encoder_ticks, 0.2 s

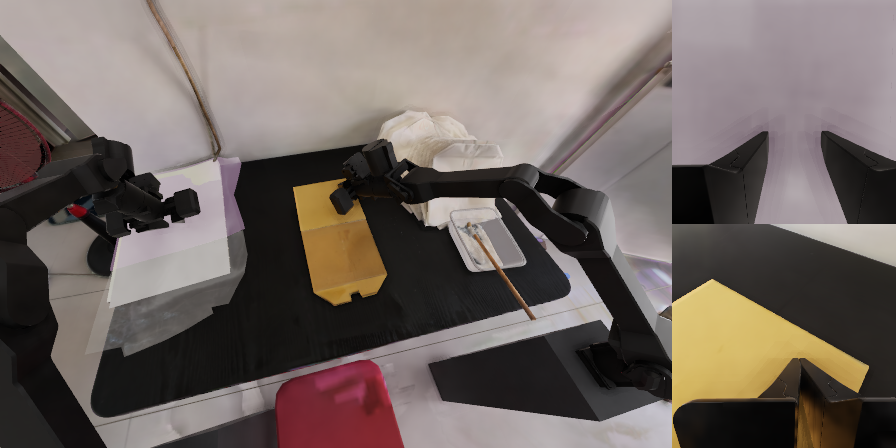R joints 34 147 108 3 -2 -2, 547 -10 15, 65 49 -57, 60 -80 0, 0. L joints 7 134 107 -47 4 -1, 513 437 22, 29 -4 -96, 11 -99 7, 34. Camera 84 117 530, 54 -13 -83, -23 -97 1
2435,3718,3281,2085,2021,2030,0,2124,3568,3271,1508,2095,2041,34

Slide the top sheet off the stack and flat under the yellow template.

2438,3718,3291,2068,2027,2031,0,2117,3539,3215,1527,2096,2032,35
